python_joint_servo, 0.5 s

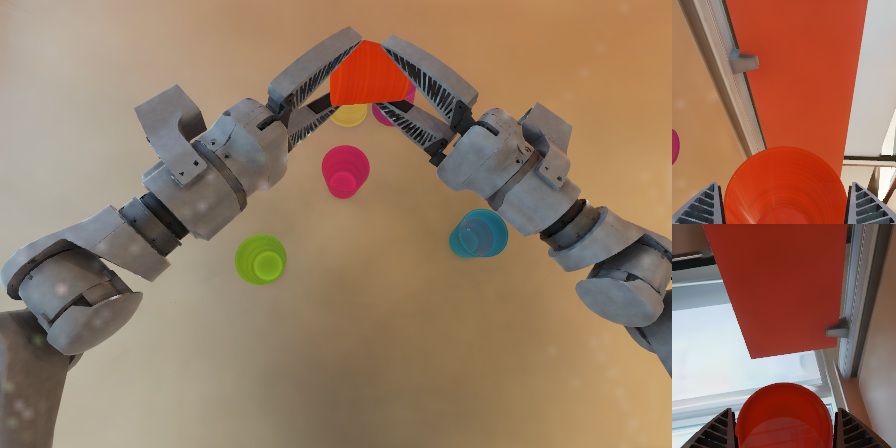R joints -59 -26 -10 -99 121 -33 1, 561 -22 253, 71 70 0, -11 11 -99, 63. L joints 61 18 -2 -108 -114 41 17, 558 31 260, 70 -70 -14, 10 -10 99, 82. Camera 298 61 626, 23 -5 -97, -4 -100 4
right.servo_j([-1.031, -0.458, -0.169, -1.729, 2.115, -0.570, 0.009])
right.gripper.move(0.063)
left.servo_j([1.056, 0.320, -0.032, -1.879, -1.990, 0.715, 0.293])
left.gripper.move(0.082)

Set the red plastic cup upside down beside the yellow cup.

right.servo_j([-1.006, -0.546, -0.139, -1.998, 2.062, -0.490, -0.385])
right.gripper.move(0.057)
left.servo_j([1.044, 0.239, -0.001, -1.565, -1.997, 0.806, -0.104])
left.gripper.move(0.076)
